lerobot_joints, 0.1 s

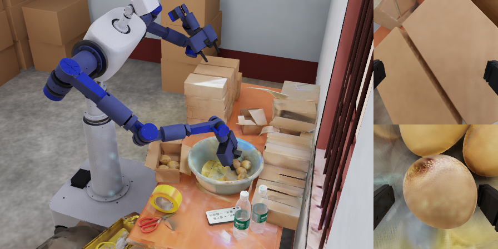R joints -3 91 28 -49 42 60 44, 615 -26 34, 31 25 -92, 4 -97 -25, 66. L joints 6 53 -56 -143 -50 125 -29, 353 422 352, 54 1 -84, -50 -80 -33, 82. Camera 923 -1533 1293, -28 78 -56, 94 34 0
{"right_j1.pos": -3.5, "right_j2.pos": 91.5, "right_j3.pos": 28.4, "right_j4.pos": -49.3, "right_j5.pos": 41.6, "right_j6.pos": 60.4, "right_j7.pos": 44.5, "right_grip.pos": 81, "left_j1.pos": 6.2, "left_j2.pos": 53.3, "left_j3.pos": -55.7, "left_j4.pos": -143.5, "left_j5.pos": -50.3, "left_j6.pos": 125.2, "left_j7.pos": -28.6, "left_grip.pos": 100}

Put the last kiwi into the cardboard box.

{"right_j1.pos": -3.5, "right_j2.pos": 91.7, "right_j3.pos": 28.4, "right_j4.pos": -48.9, "right_j5.pos": 41.6, "right_j6.pos": 60.2, "right_j7.pos": 44.3, "right_grip.pos": 74, "left_j1.pos": 6.2, "left_j2.pos": 53.3, "left_j3.pos": -55.7, "left_j4.pos": -143.5, "left_j5.pos": -50.3, "left_j6.pos": 125.2, "left_j7.pos": -28.6, "left_grip.pos": 100}
